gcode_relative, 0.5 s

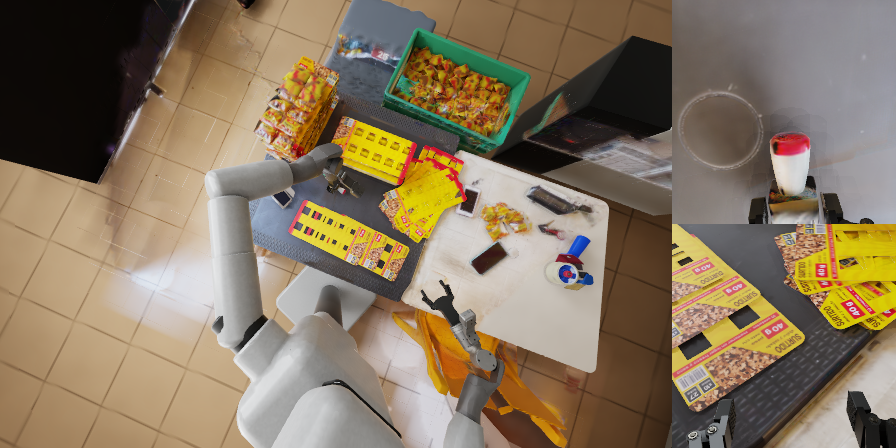R 379 -188 119, 32 86 -41, 94 -35 0, 72. L 437 360 36, 1 -11 -99, -98 -20 1, 36. Camera 252 190 983, 7 6 -100, 68 -74 0

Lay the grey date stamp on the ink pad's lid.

T2 G91 G1 X-43.2 Y32.5 Z33.0 A0.1 B-0.3 C-8.5 S0.0
